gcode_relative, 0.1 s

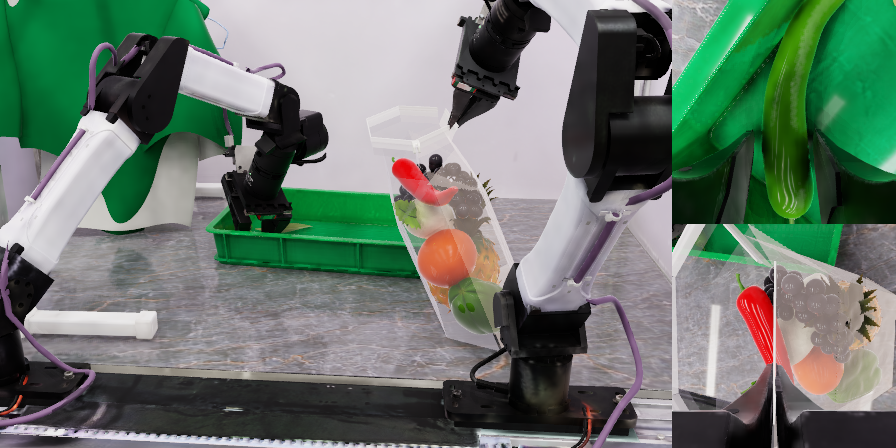R 231 -217 281, 67 31 -67, 9 -94 -34, 1. L 426 90 23, 34 39 -86, 57 -81 -14, 38. Camera -733 -149 489, 93 8 -35, 9 -100 0

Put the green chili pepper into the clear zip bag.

T1 G91 G1 X0.0 Y0.0 Z0.0 A0.0 B0.0 C0.0 S0.0
T2 G91 G1 X0.0 Y0.0 Z0.0 A-0.1 B-0.1 C-0.1 S38.8
